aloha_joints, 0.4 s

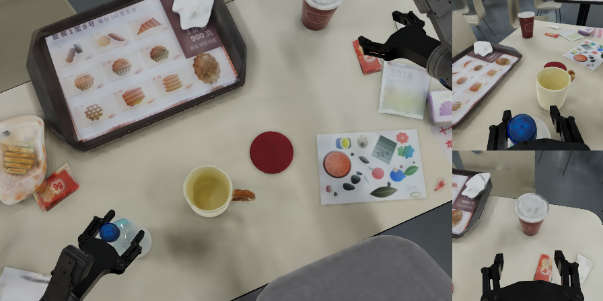R joints -7 17 24 -116 -10 54 48, 464 -330 215, 78 21 -58, 27 -96 2, 72. L joints 45 37 -23 -118 -26 3 -54, 300 211 184, 54 -77 -34, -82 -58 0, 54. Camera 131 93 1134, 24 -9 -97, -36 -93 0
[0.777, 0.639, -0.400, -2.061, -0.459, 0.057, -0.945, 0.75, -0.121, 0.298, 0.415, -2.029, -0.176, 0.950, 0.845, 1.00]

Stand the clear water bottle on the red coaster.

[0.777, 0.639, -0.399, -2.059, -0.456, 0.060, -0.946, 1.00, -0.121, 0.298, 0.415, -2.029, -0.176, 0.950, 0.845, 1.00]
